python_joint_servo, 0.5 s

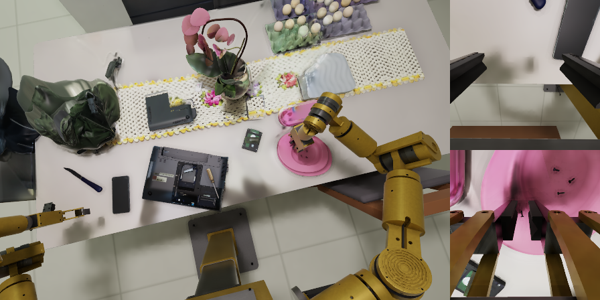R joints -35 40 46 -92 60 113 122, 443 -445 44, 2 -14 -99, -98 -18 0, 15. L joints 33 49 -64 -115 -78 135 -70, 350 484 133, 2 -2 -100, 2 -100 2, 91. Camera 300 -98 1052, 18 -4 -98, -22 -98 0
right.servo_j([-0.617, 0.702, 0.806, -1.606, 1.039, 1.971, 2.126])
right.gripper.move(0.015)
left.servo_j([0.583, 0.847, -1.110, -2.007, -1.370, 2.349, -1.228])
left.gripper.move(0.091)

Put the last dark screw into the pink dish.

right.servo_j([-0.622, 0.705, 0.805, -1.595, 1.035, 1.964, 2.123])
right.gripper.move(0.016)
left.servo_j([0.579, 0.844, -1.113, -2.001, -1.368, 2.349, -1.219])
